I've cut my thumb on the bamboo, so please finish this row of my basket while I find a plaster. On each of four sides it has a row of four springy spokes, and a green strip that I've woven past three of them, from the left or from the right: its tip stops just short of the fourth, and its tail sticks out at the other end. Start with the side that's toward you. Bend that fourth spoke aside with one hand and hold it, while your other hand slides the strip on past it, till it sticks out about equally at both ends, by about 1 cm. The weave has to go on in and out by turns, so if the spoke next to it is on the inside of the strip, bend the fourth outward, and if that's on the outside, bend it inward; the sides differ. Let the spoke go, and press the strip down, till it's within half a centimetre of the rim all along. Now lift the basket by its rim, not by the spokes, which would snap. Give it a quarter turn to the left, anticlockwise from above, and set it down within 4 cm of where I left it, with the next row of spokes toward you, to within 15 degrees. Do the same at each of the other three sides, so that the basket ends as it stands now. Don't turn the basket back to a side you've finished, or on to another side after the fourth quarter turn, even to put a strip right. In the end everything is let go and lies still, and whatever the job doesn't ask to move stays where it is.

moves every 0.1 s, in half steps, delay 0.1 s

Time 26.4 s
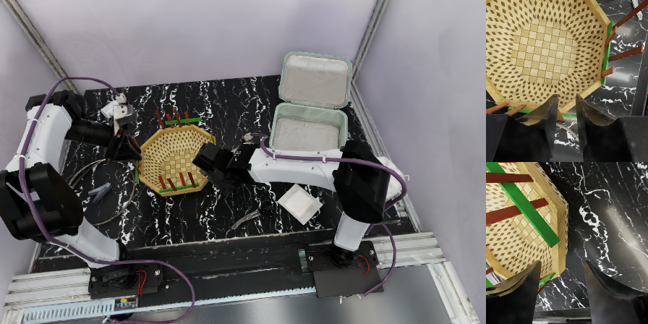C557 R477686351478579557571553454050 L421663367575563521538485409022

R529462477528442487472 L478502644445454485500
R512452487540420485479 L482534625445452485510
R503448492548404484500 L486554607447454485510
R498448498555392483500 L493566574451454486526
R496450501559386481500 L495568558457456488519
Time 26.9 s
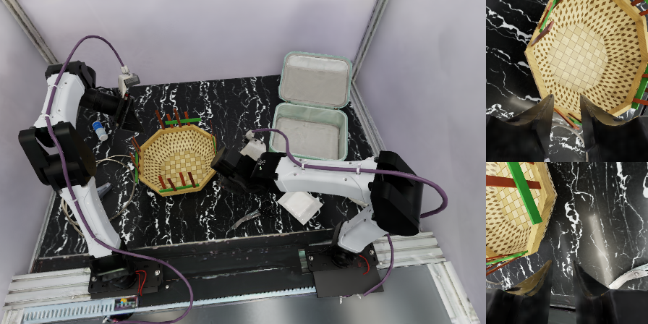C557 R484683347462573557588548497022 L416675392570569518559458431036

R495450505561384482500 L499552538467462490514
R492450501561382484500 L504536531475468491500
R490452497563380484500 L510530519483476490500
R489452495563378484500 L515532508489484489500
R487456492558384487500 L520544503493490489500
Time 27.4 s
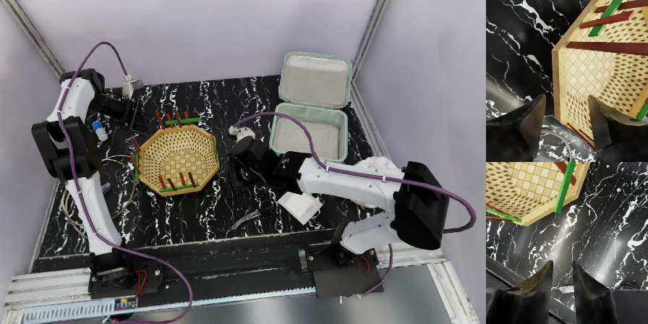C557 R487679350439565544574527562022 L415686395566573518571447453050

R487458490556392489500 L522548501499494490500
R485460490545412496500 L519536506505498491500
R483460488536430501500 L517522510509498491500
R483460490524454505500 L512496518513498492500
R483462492517470506500 L510484517513498492500
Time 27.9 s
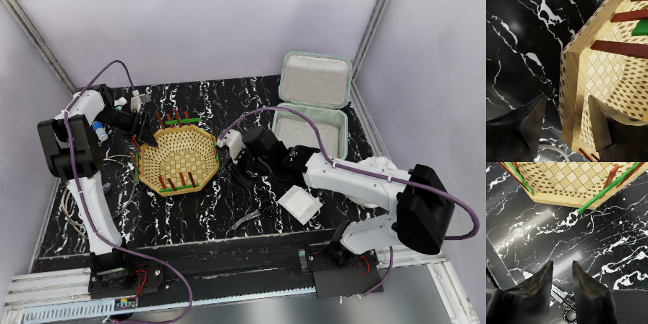C557 R488678351428565526538506592022 L417698393566573515571445457050

R484460496511482509500 L508474515511500491500
R484460498509488511500 L510470513511500489500
R484460500507490511500 L511470509509500489500
R484460500506492513500 L511470507509500489500
R484462500505494511500 L511470505507500489500
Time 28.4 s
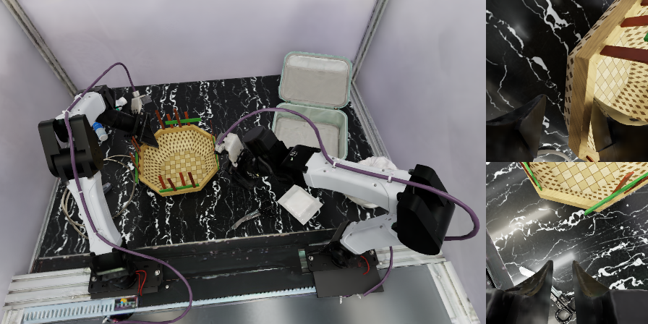C557 R487677350427564523532503595022 L417699394566574517572446456050

R488470502505496509500 L511470505507500489500
R492482503503498506500 L510472503507500491500
R496496501 L506478503505500493500
L502486502
hold
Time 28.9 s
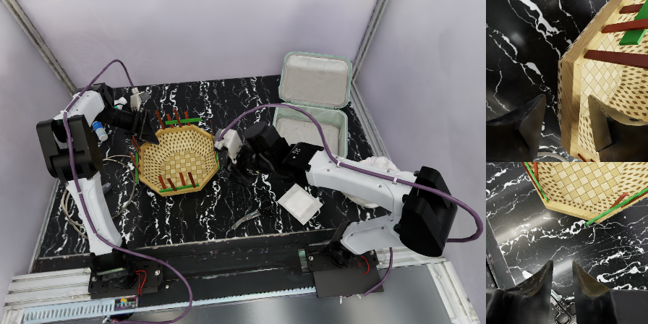C557 R485673350424561522530503595022 L418694395569570520569444454050

L498504500
L498506500
R502504500 L498506500
R502506500 L496506501
R504506501 L498506500
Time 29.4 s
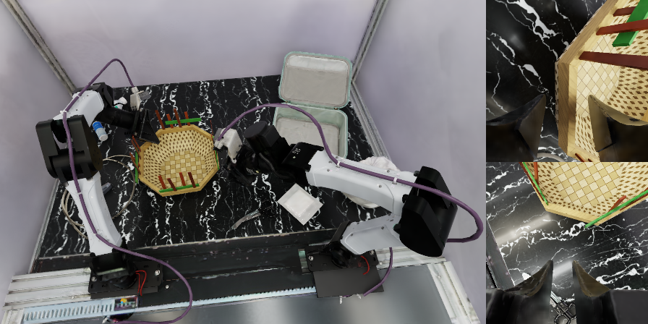C557 R485672350423560523530502595022 L419694395570569520569444454050

R504506499 L498504500
R504508499 L498504502
R504506499 L498504502
R504506499 L498504502
R502504498 L498504502
L498504502
L498504502
L498504502
L498506500
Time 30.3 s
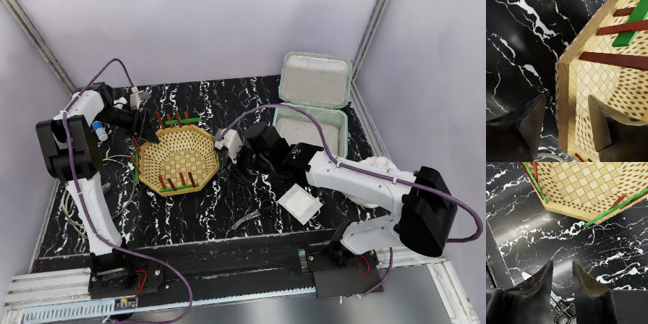C557 R485673350423560523530503595022 L419694395569569520569444454050

L500506498
L500508498
L500506498
L498506498498500502460
L498506498498500502460
L498506498498500502460
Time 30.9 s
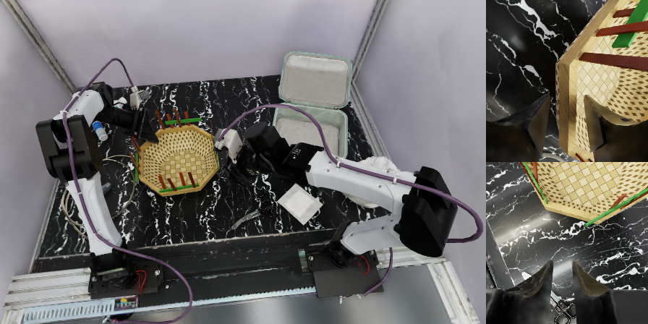C557 R485673350423560523530503595022 L419694395570569520569444454018

L498506500500500502483
L498506500500500502483
L498504500500500502483
L502496496498498498490
L507486495497498494490
L517462490494496487490
L526436487492496481490
L526416485492494481490
L526398483493494479490
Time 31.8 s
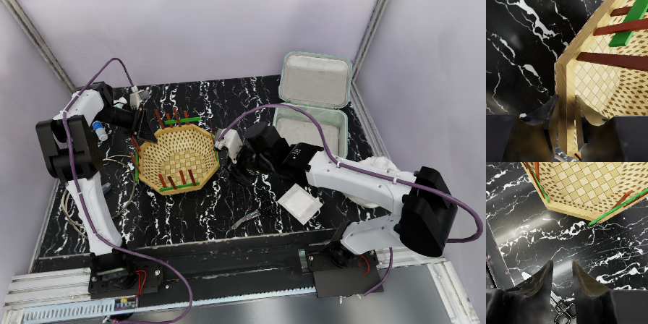C557 R485673350423560523530503595022 L419692395569569520569444454018

L523396477493486479490
L518396470493480479490
L511406461497468479490
L504410454501458480490
L492422449504444482490
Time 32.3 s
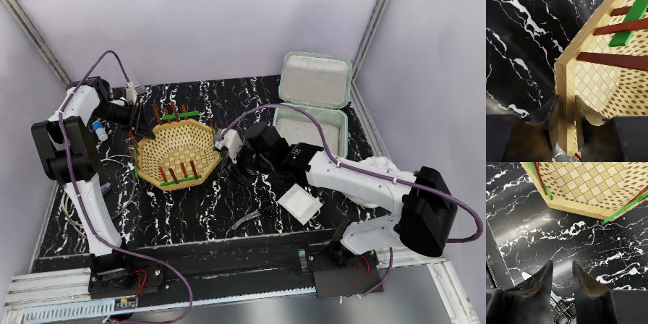C557 R485673350423560523530503595022 L419686391569569523572441464018

L483430456510434485490
L483438460514426488490
L482444463517420490490
L488442470521418493490
L489442474523414493490
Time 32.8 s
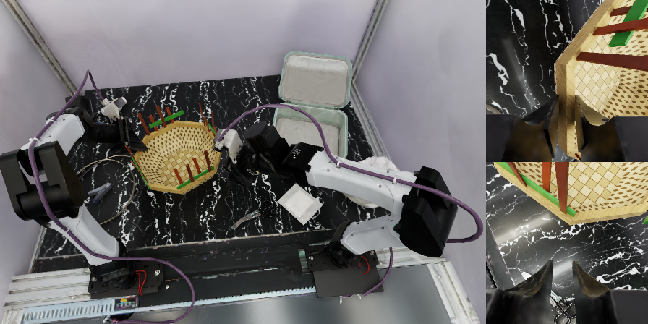C557 R485673350423560523530503595022 L415683377553570548581441496018

L495438479525412493490
L498438482527410491490
L510434485530408490490
L520432488532408488490
L529430494530408484490
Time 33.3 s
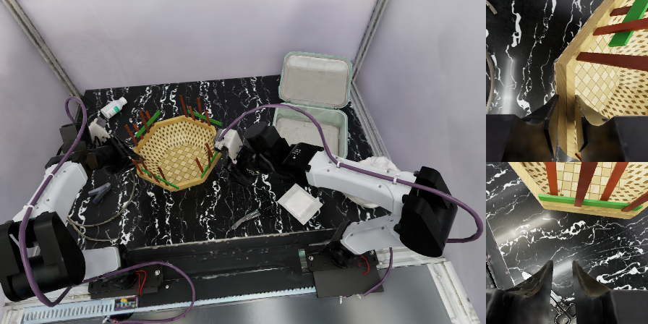C557 R485673350423560523530503595022 L416681365519569570576444534018

L526430499533406480490
L522438505531410478490
L514450504527414475490
L503468506523424477490
L495480511523434479490
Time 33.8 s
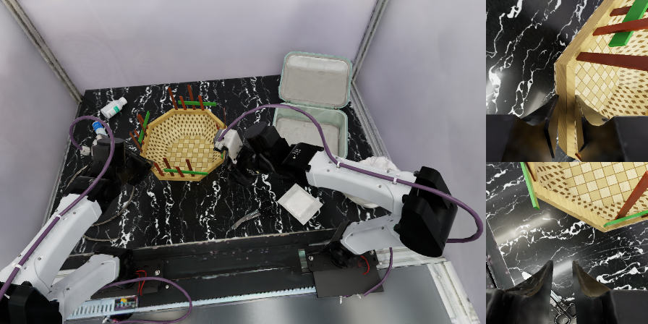C557 R485673350423560523530503595022 L426678360492566574557441558018

L488494519527450481490
L487502525528462483490
L490504531528474485490
L499496542532482486490
L506482549536488486490
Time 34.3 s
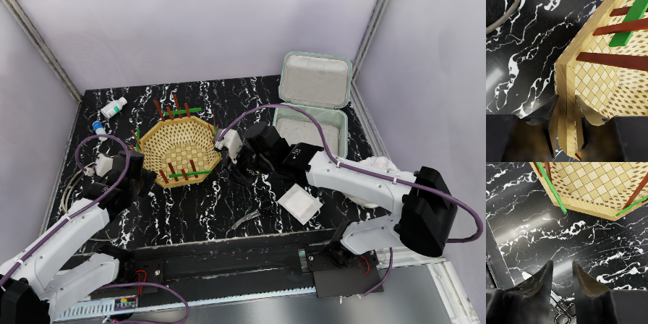C557 R485673350423560523530503595022 L423689356479570568546445570018

L508474549538490487490
L503474537529492492490
L499478524523492495490
L495488511514494500490
L490504497506496503490
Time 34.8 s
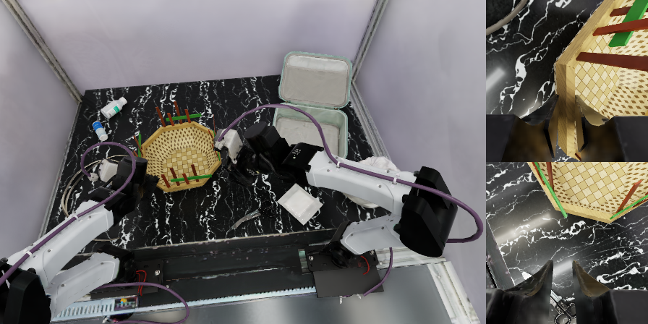C557 R485673350423560523530503595022 L423693356479570568545445570018

L489508493501496504490
L487514488499496506490
L489512489499496504490
L489512489499496504490
L489512489499496504490
L489510491499496504490
L489510491499496504490
L489510491499496504490
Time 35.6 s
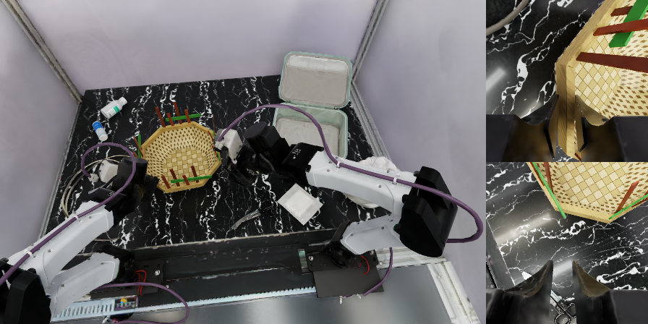C557 R485673350423560523530503595022 L423694355479570568545445570018

L489508493
L491508493
L491508495
L493508495
L493506495
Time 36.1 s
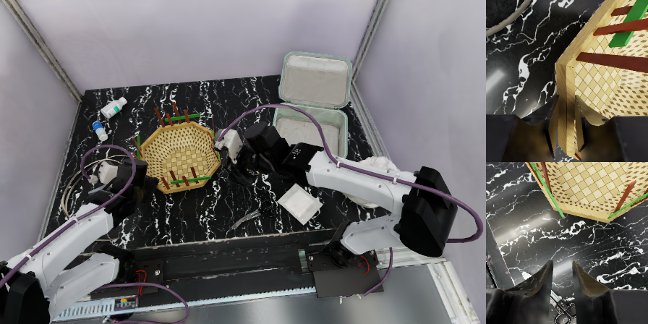C557 R485673350423560523530503595022 L423694355479569569545445570018

L493506495
L493506495
L495506495
L497506496
L497506496
L499506496
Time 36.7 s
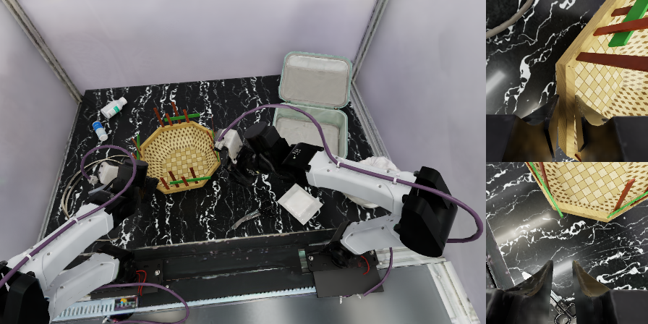C557 R485673350423560523530503595022 L422694355478569568545445570018

L500504498
hold
hold
hold
hold
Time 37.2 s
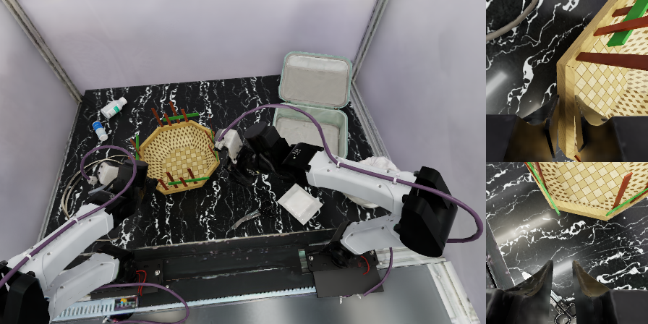C557 R485673350423560523530503595022 L422695355477570568545446571017

hold
L504500501500502498534
L504498501500502498534
L504498501500502498531
L507488509506502497500
L506482513508502497500
L506482513508502497500
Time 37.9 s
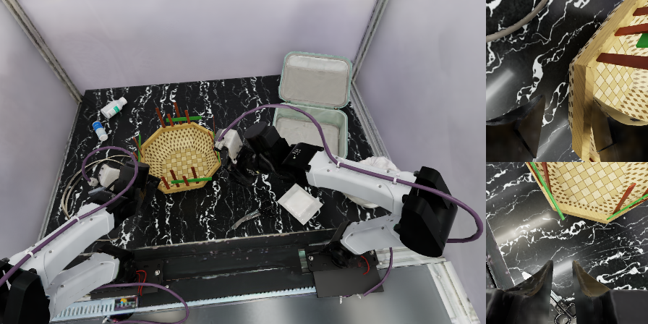C557 R485673350423560523530503595022 L421697353476572565546450573050

L506482513508502497500
L503468510508502497500
L497454508508502497500
L492432497506502497500
L489416489
L491424479504516502500
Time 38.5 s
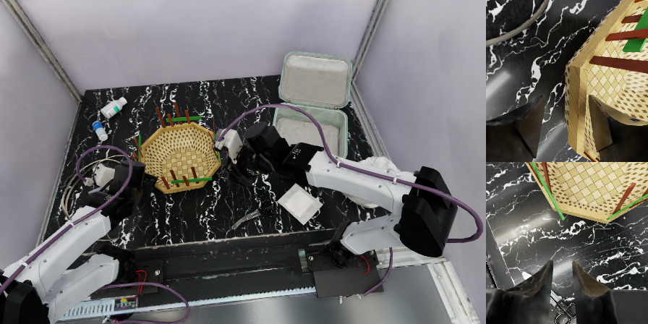C557 R485673350423560523530503595022 L419690353475569568544446572050

L490448466503530508500
L500474466503562521500
L513484475508590531500
L535492492511614540485
L554492507515628544485
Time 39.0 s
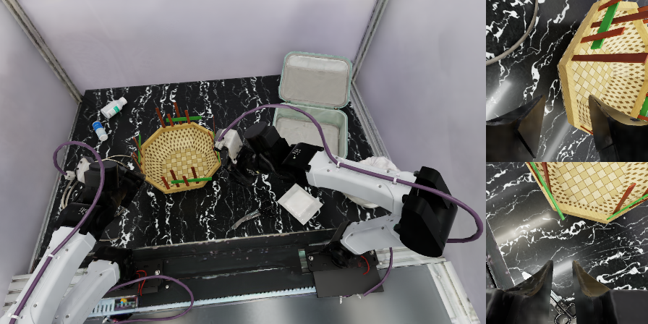C557 R485673350423560523530503595022 L415682347487563576565447555047

L568480517521638543483
L572470519527642542494
R496504503499490506500 L565458512533644541500
R491510505501480510500 L559440512539644539500
R479518509502466518500 L554430505544644538500
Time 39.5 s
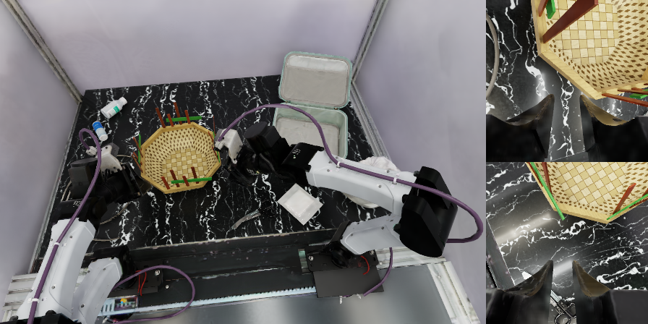C557 R486673351423559522530504595022 L422683348528564572594465494031

R465524508503454525500 L551438492542644538500
R451528506504444529500 L551450482538642535500
R445526505506438533500 L547458476534640533500
R447520505507434537500 L547464478529624526500
R453516506509434539500 L547468478526610519500
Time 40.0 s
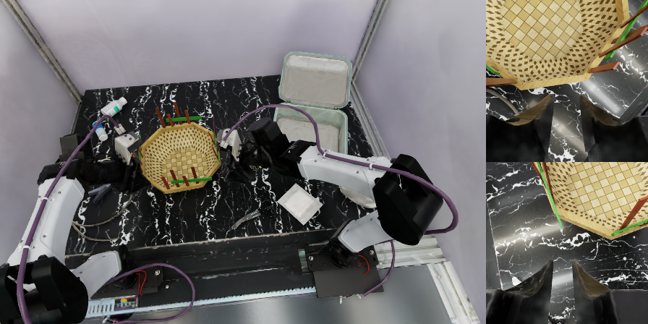C557 R481681355414550501507508599022 L425677348559567545566492425031

R456506498510444534500 L555472481519578508500
R455494492511454528500 L560474485514554500500
R451476488511466522500 L559478493509530493500
R451468492512474520500 L552478501505518489500
R459472491508480515500 L540478505505510489500
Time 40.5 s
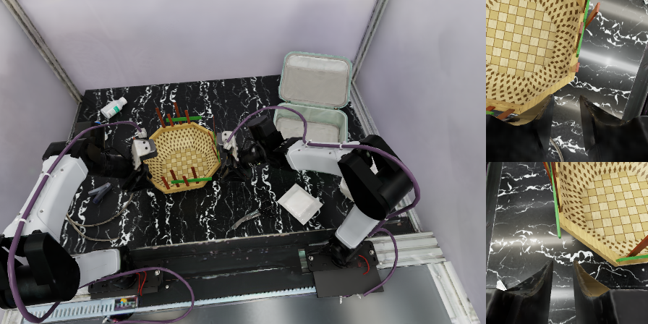C557 R476685357410541485487507599022 L432676345566570528538501407031

R469482488507482511500 L529478508505504489500
R477486487505486509500 L523478509503502488500
R481486490503486506500 L519478506503502490500
R481486490503488506500 L520480505503504490500
R481486490503488506500 L520480505503504490500
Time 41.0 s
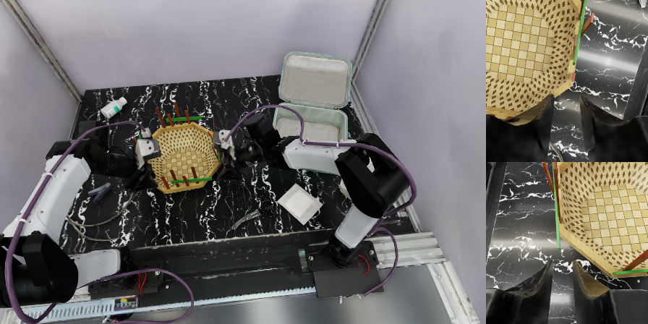C557 R474683357409539483483505599022 L434675345567569528538501407031

R485492488501490504500 L518480504505504491500
R491498491499494504500 L513480506505502491500
R497500496 L509484505505502493500
L506488503
L504494501
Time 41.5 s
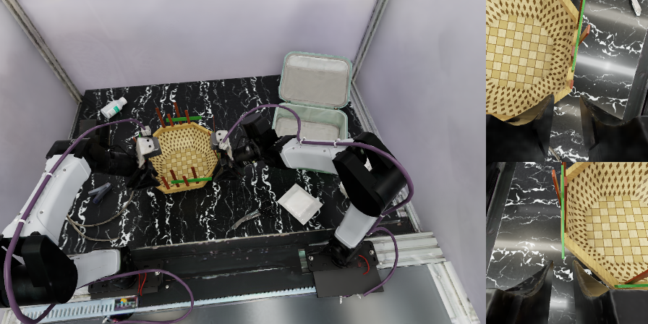C557 R471682355409537479479504598022 L436673346570566528536501407031

hold
hold
R502504500
R502504500
R504504501
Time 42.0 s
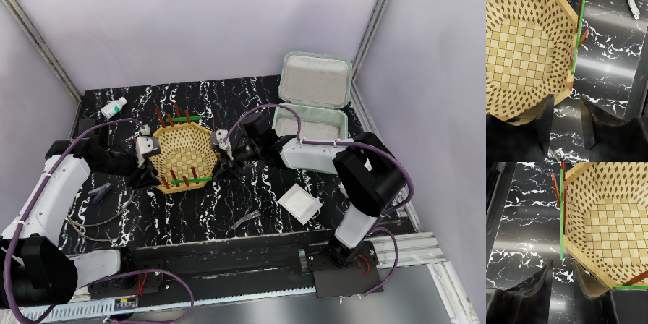C557 R471682355409536479479503598022 L436673346570565528536502407031

R504504499 L498504500
R504504499
R504504499
R504504499
R504504499
R500506498 L504504501
R498508498500498502500 L510504501
R492510497499498504500 L520504503
R486512496499496508500 L526504503
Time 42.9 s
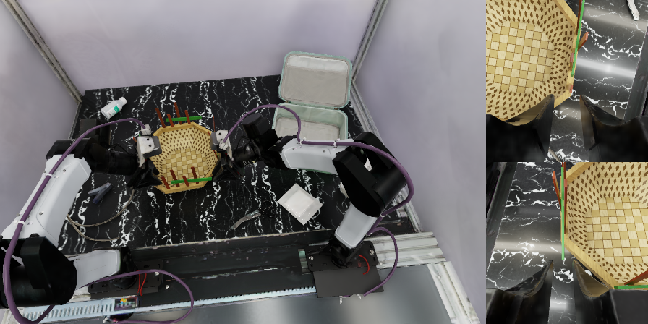C557 R471682355409536479479503598022 L438672346571565528535502406031

R485512494497494508500 L518506502498496502482
R483508492499494508500 L508510501496494503482
R487500492499494508500 L499514492495494505487
R489498493501496506500 L496518481495494505500
R493498493499496504500 L498520469495494505500
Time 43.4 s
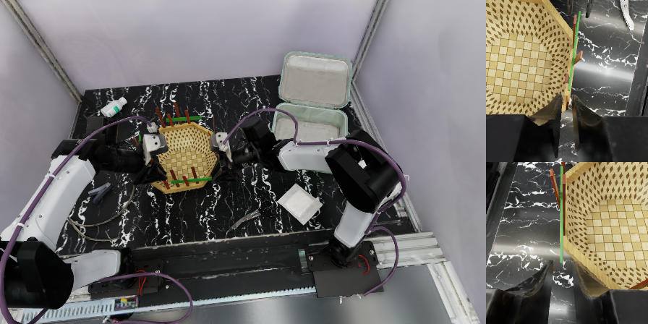C557 R470684355408533478478504597022 L442671346572563528534502406013

R495500495 L497522461495494505500
R497502494 L496524467495496507500
R497502494 L495524475493496507500
R497502496 L494526483491496507500
R497500496 L492526487491494507500
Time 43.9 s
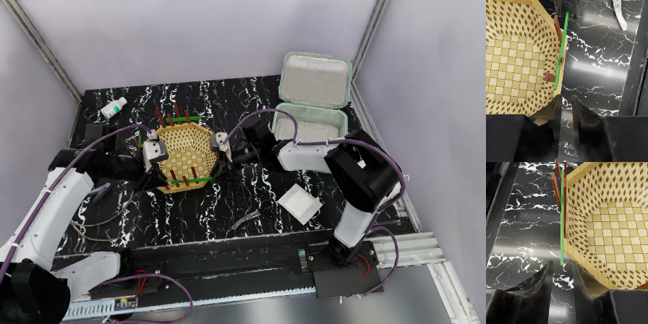C557 R469684355408532477477504597022 L443671342572563529534504406013

L491526489491494507500
L491524491493496507500
L491524493493496505500
L491524493493496505500
L491520495495496505500
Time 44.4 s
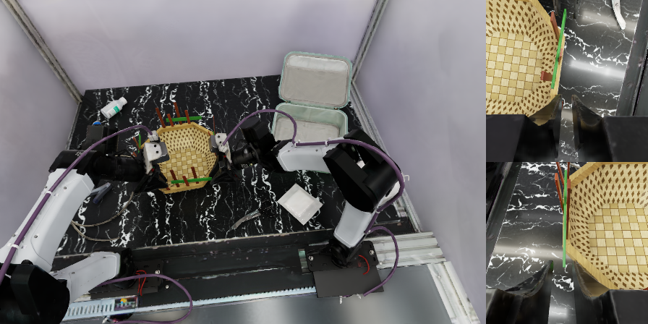C557 R469684354408532476476504597022 L442672341571564528535502406013

L492512499498496504500
L496504501
hold
hold
hold
